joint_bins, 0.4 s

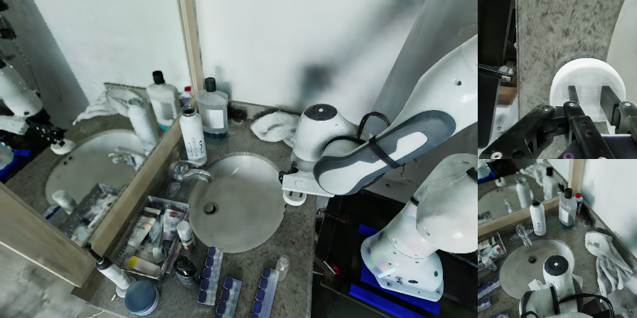R joints -16 -19 10 -170 0 151 69, 319 -46 40, 0 -4 -100, 97 24 -1, 29. Camera 293 451 700, 30 -61 -73, -90 -44 0

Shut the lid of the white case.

136 93 122 137 137 83 119 99
